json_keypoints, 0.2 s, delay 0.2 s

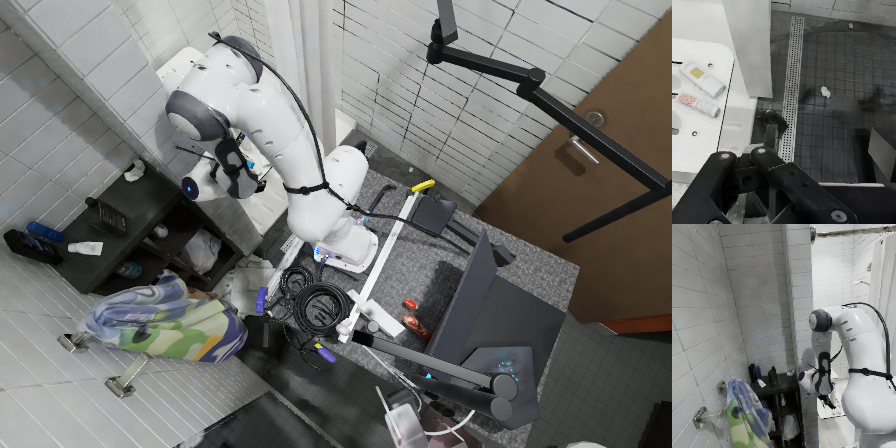R 364 -95 55, -9 -60 -79, -100 9 4, 72. Camera -177 304 1267, 15 -29 -94, -89 -46 0
{"arm": {"points": [374.5, -22.8, 150.2, 409.9, -99.0, 52.9, 317.9, -91.1, 57.0]}}

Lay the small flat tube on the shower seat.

{"arm": {"points": [383.6, 102.2, 253.5, 421.5, 10.3, 172.0, 338.6, 43.6, 148.3]}}
